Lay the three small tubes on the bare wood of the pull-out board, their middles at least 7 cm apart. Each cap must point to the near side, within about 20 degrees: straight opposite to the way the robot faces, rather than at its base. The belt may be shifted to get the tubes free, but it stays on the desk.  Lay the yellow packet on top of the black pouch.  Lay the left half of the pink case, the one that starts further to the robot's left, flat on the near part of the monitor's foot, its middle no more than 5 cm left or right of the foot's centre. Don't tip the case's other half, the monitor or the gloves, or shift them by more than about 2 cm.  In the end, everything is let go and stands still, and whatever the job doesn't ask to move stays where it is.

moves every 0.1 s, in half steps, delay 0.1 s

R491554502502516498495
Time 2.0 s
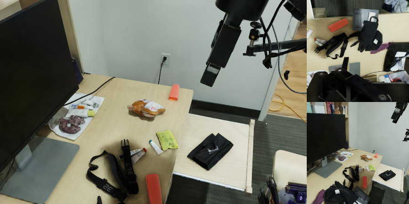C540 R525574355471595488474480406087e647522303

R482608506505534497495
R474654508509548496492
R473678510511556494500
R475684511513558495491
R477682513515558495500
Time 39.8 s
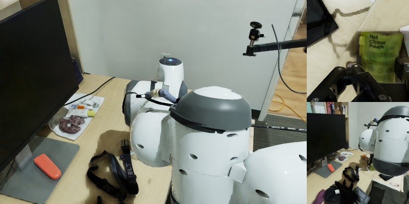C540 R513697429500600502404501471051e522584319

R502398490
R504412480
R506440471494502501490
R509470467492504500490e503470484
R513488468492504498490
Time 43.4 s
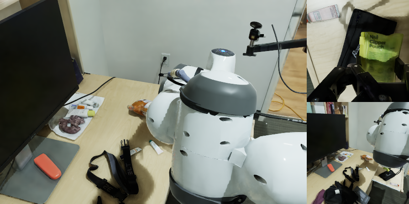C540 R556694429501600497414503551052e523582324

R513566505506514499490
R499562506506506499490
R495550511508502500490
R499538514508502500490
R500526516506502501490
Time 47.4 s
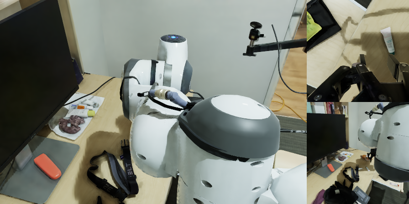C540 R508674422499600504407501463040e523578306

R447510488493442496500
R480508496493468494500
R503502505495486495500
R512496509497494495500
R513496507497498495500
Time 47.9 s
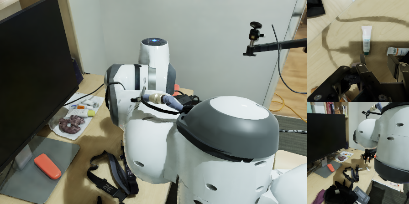C540 R500676420498600503419500442040e523578306

R511496505497498495500
R507496504
R504496501
hold
R499496496
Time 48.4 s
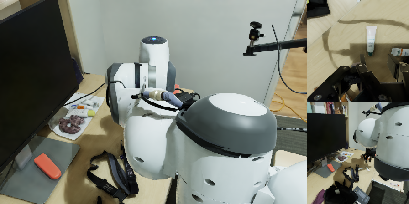C540 R501676421501600502419502441040e523578307

R499496496
R497496495
R499496496
R498496498
hold
hold
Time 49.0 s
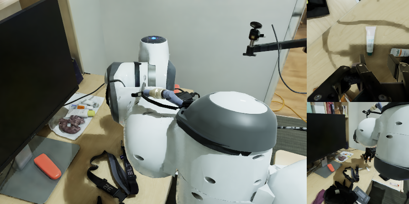C540 R501676421500600501419501441040e523578308

hold
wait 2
R504538499500502500492
R504576499500502500492
R504604499500502500495
R500616508
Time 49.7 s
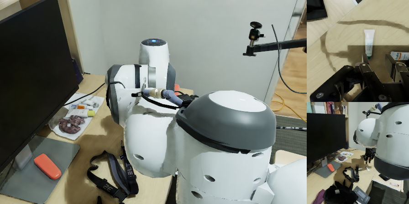C540 R502681419500600498419499441032e523579308

R498600516
R497582522506500499500
R495558523508498500500
R492542525508498502500e498522518
R491530523507500504500e498512516
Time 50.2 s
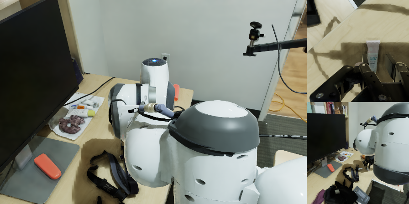C540 R502694418502600498419501441033e522584310

R492522519505500503500
R492516517
R493512515
R493512513
R493512513
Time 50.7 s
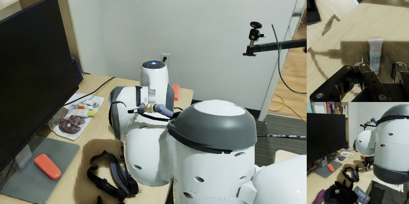C540 R502695419502600499419501441033e522585312

R494510509503500503467
R494508507502500502467
R497504505502500502470
R497502503502500502481
R500502502502500500483
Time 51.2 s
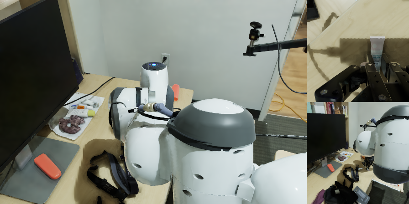C540 R501697421500600501419500442017e522585312

R502502500500500500483
R502502498500500498483
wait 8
R502482498
R502464498
R502428498
R504394499
R508406493
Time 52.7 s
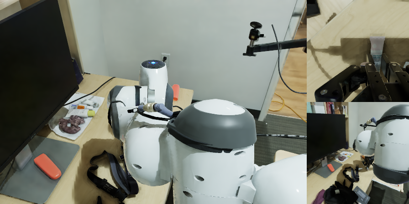C540 R500690423501600503420503440017e522584311

R507432485496504501490
R510462482493504503490
R512478482494504501490
R512484484494504501490
R510484484494504501490
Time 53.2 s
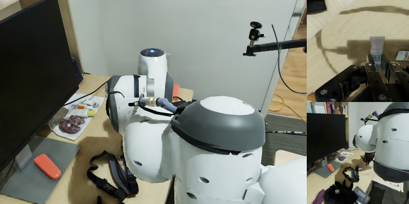C540 R501685422501600503420503440017e522581310

R507482485494504501490
R503484488
R499488494
R498494498
hold
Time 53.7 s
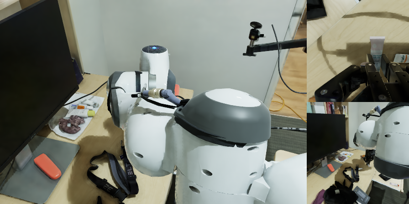C540 R501683420500600500419500441017e523578310

hold
R502504502
R502504502
R502504502
R502504502
R501504504
R501504504
R501504504
R499504504
R499504504
R498502502
R496502501
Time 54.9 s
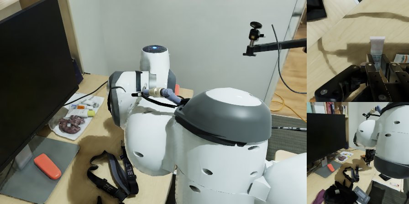C540 R502683420501600500419501442017e523578310

R495500503
R495500503
R497500503
hold
hold
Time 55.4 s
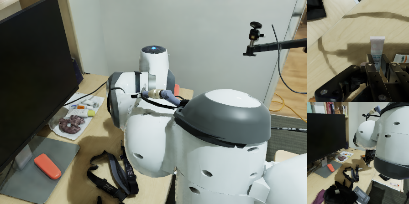C540 R501683420501600501419501441017e523578309

hold
R515480497502528500490
R530460492502556500490
R547444484500576500490
R559436472500586502490
R568438462498592502490
R574440453497594503490
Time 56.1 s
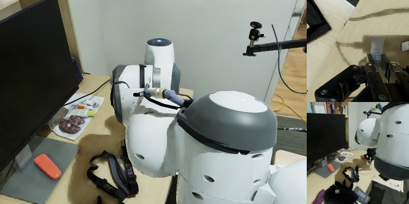C540 R508675421502600503402502482017e523577306

R584454445495594503490
R593468441495594503490
R593498441495594503490
R588526444495594503490
R570548450497594505490
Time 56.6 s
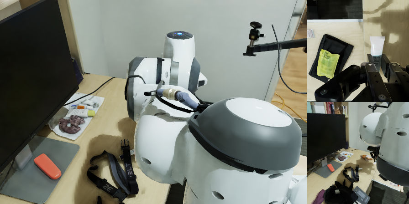C540 R523670416504600502409502542017e525574300

R554560459499594506490
R542570468499594506490
R536572477502594502490
R533576483502594502490
R531576488502594500490
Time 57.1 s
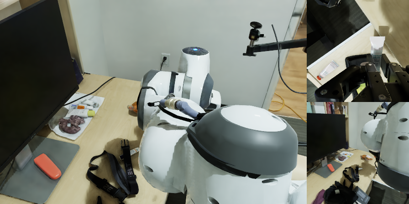C540 R530682411502600499449502586017e525577298

R533578491504594501490
R533576491504596501490
R531576490503596503490
R531576490502594502490
R522580493502566502490
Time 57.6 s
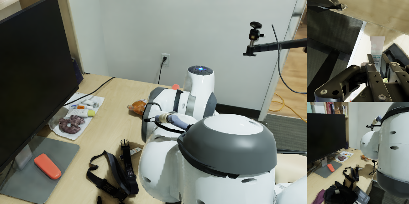C540 R535696409502600499508501600017e523582301

R513584497502538502490
R504584501502518502490
R499582504502508502490
R499566506
R497552505
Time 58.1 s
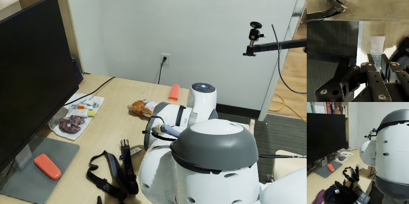C540 R537711408502600498524502597017e522589305

R497536505e498502520
R495526503e498490520
R494516501
R492508498
R493504496
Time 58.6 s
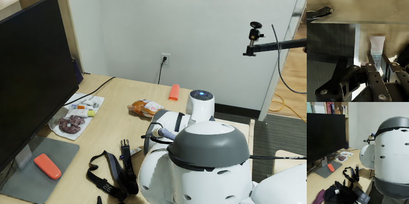C540 R538715409503600498524501597017e522591307

R493502496
R493500494501502504515
R493500494501502504515
R495500493499500504515
R499498494500500502507
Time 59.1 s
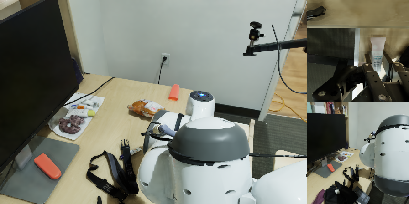C540 R536715409501600499525500597032e522590307

R505496497
R506496499
R506498499
R504498499
hold
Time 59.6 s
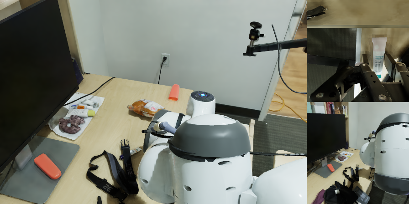C540 R537715409501600499526501597032e522589308

hold
hold
hold
R496460499
R494420501
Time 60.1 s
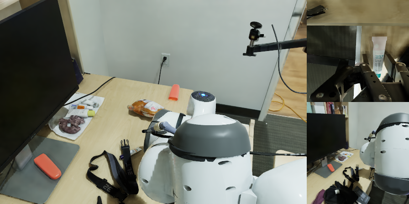C540 R537714409501600499525501597032e522587307

R469376503500480500500
R443350498496462499500
R407350494494448499505
R387360493494440499505
R367384497495434497507
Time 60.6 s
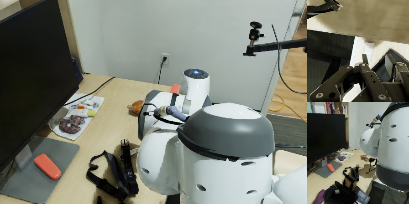C540 R525690412500600502503499600037e524578302

R354404504495432497500
R344422512497430495500
R340434518497430493500e492510525
R354464519498430491500e488526536
R372494523498430489500
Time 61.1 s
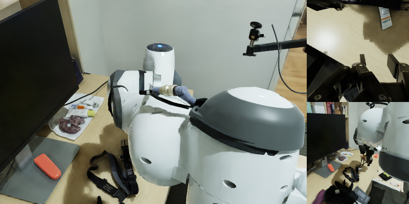C540 R495674412496600501460498591040e525571301

R423512522499450487500
R465520519499470487500
R495522513499486487500
R507518508499492487500
R506514501499496487500
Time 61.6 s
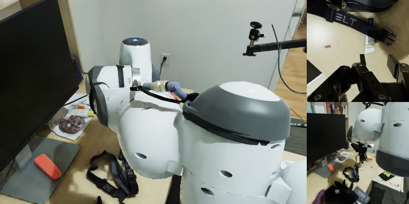C540 R484674415496600501442497581040e524573305

R504512499499496487500
R504510501500498490500
R503508503500500492500
R503504505
R501498504
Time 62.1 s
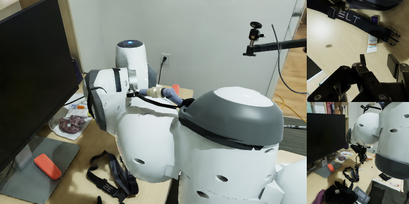C540 R485676414501600500439501580040e524575306

R500494502
R500494500
R498494498
R501498496
R499498496
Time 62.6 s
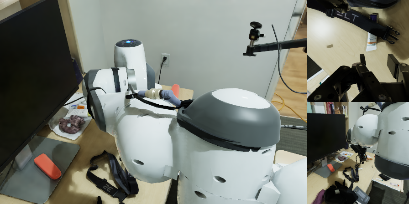C540 R485675415502600500441501580040e523576307

R501500496
R501500496
R501500496
R501500496
R501500496
R501500496
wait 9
R495536503
R495572505500498502500
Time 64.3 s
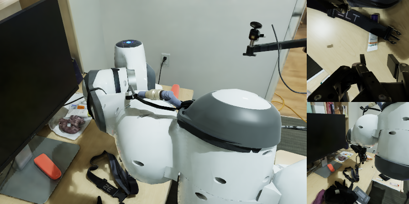C540 R485677414502600499441502580040e523577307

R494600507
R493614515
R493598523
R492580527505496503500
R490558528505494503500
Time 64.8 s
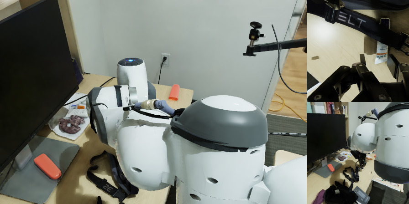C540 R486691412502600498442503581040e523581308

R488542526503494503500
R489528524503494503500
R489522524503496503500
R482518517503496503500
R477518511503496503500
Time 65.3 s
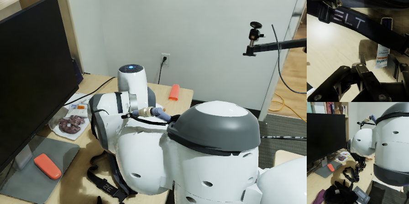C540 R486694413502600498441503581040e522584309

R479518512
R483518513e497512512
R488518516503498503460e497512512
R490518516504498501460
R493514515502498502463
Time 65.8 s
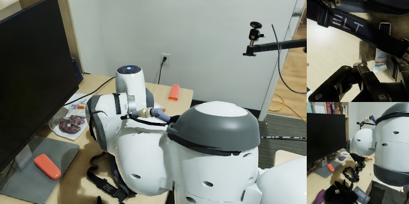C540 R484695412502600499440502580027e522584309

R493516515502500500473
R495514513502500500481
R495514511502500500481
R498514508502500500481
R499514504
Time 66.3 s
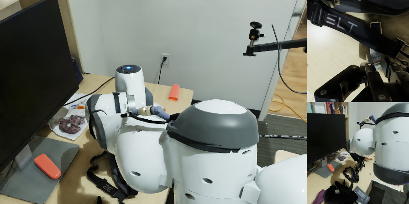C540 R483695414501600500440501580018e522584310

R502514502
R502514500
R502514500
R502514500
R502514500
R502514500
R502514500
R518512510
R535512520
R553510530
R566510535
R573508532
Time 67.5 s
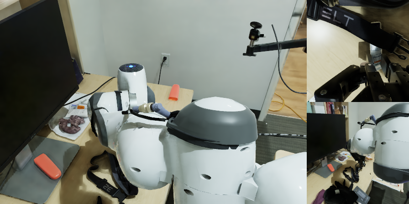C540 R486695418500600500441500580018e522584312

R576506529
R560496515
R546486504
R532444495
R523400489
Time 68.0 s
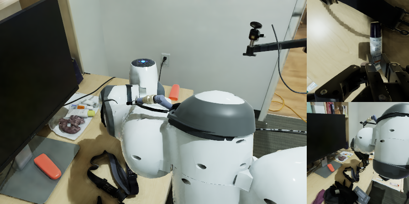C540 R493694423500600501441499581017e522583315

R516404485
R511424476494496501490
R512454472494498501490
R518476473494498499490
R520482476495498497490
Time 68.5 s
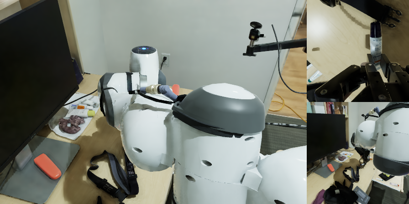C540 R493684424499600502441498581017e522579313

R519484478495498497490
R513482480
R507484487
R502488492
R500494498
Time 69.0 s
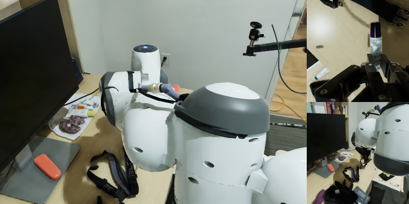C540 R495682421501600500440501580017e523577312

hold
R499502504
R499504504
R499504504
R499504504
R499504504
R499504504
R499504504
R499504504
R499504504
R499504504
R499504504
R497504503
R497502503
R498502502
hold
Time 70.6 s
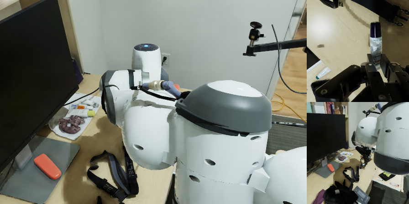C540 R495682421501600500440501580016e523577312

hold
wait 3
R517496514498472498490
R537494529497444497490
R561498548497424495490
R579500560495414495490
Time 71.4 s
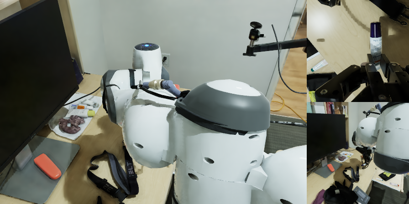C540 R499682424503600500425502566016e523577315

R589506569495410495490
R593512572495408493490
R593516572495406493490e502526558
R590518573498406491490e501534551
R590520573500406492490
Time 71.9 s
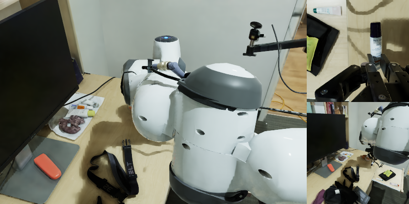C540 R517684438506600499401506513016e523579326

R590520575502406490490
R589520577504406491490
R591520581506404493490
R586526583508404493490e507546543
R582534582509406496490e509550543
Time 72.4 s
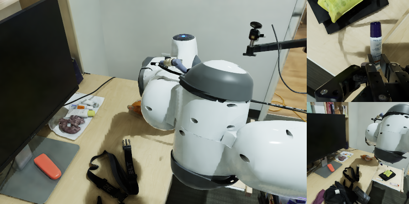C540 R536688451511599503411511455016e525584336

R573542576511406496490
R565546568511406494490
R556552562513406495490
R549552558513406497490
R531562544511434498490
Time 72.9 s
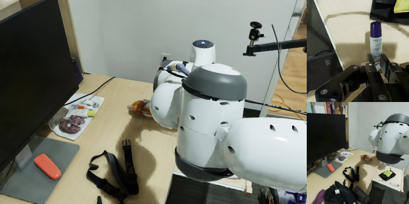C540 R550697462507599511453513413016e527592343

R517570533511460498490
R511574523509482496490
R506574518509492496490
R508558518509496498490
R508540518509498498490
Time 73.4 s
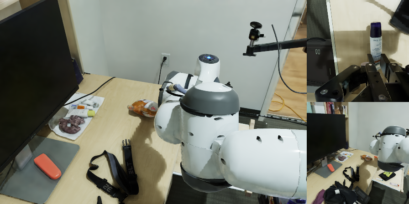C540 R551711463505599514468514407016e528603345

R508522518507498497490
R506510518506500499490
R507512514
R508512512
R508512510
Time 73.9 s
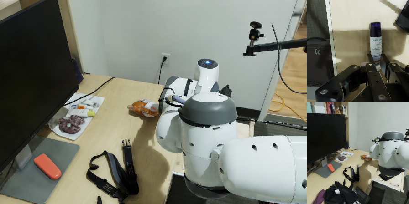C540 R551713464505599515468515406016e529608345

R508512510
R508510510506502499517
R508510510506502499517
R508510510504502499516
R507512508504500499515
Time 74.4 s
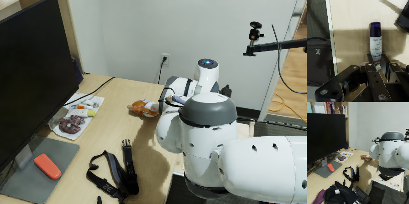C540 R552713464505599515469515406027e529608345

R506506510506502499505
R504498509
R500494508
R499494506
R499494504
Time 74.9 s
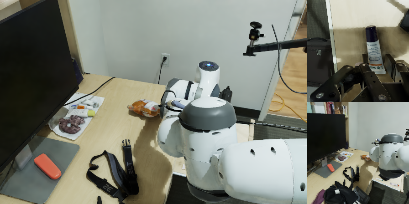C540 R553715465505599516468517407032e530610345

R498494502
R496494499
R496496499
R498496498
R500496498
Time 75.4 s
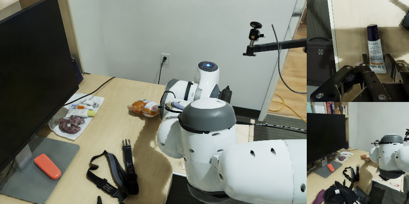C540 R552714466505598517468518407032e530611344

R502496498
R502496498
R502498498
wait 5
R498464491498500502507
R495428485498500502507
R499394467496500501512
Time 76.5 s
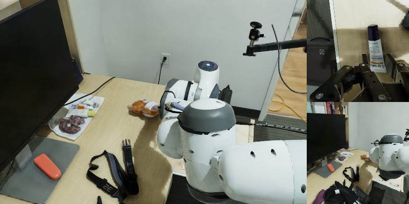C540 R553711466506598519468520407039e529608343

R501376447493498503506e469384464
R515372415487498505521e469362454
R527374387481498510517
R535376370477498513530
R541380362477496513521
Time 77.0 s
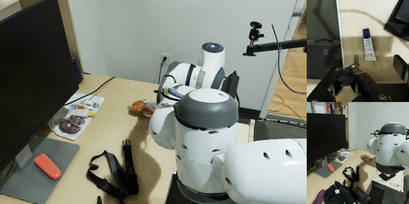C540 R556688456507598516466517407066e524595334

R541382360477496513522
R541384360477494513512
R539386361479494512508
R539386363479494512500e514392427
R524424399483494511500
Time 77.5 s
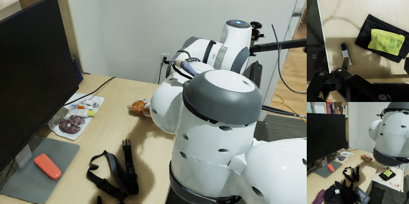C540 R565665435504600506466507406087e523578322

R511460433488494510500
R504490464490494506500
R502502480491494502500
R503504488493494503500
R502502492494494501500
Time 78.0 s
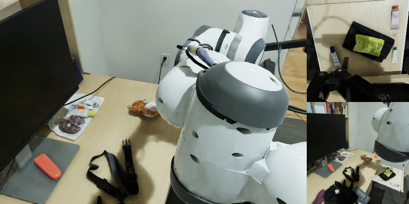C540 R567660427500600503465503406087e524571316

R501502494495494503500
hold
hold
hold
hold
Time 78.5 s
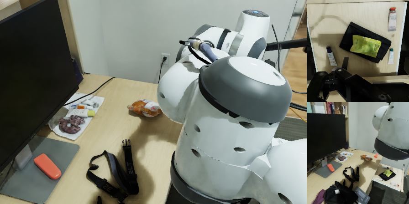C540 R567660426499600501468500405087e524569317

hold
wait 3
R499500504
R499500504
hold
hold
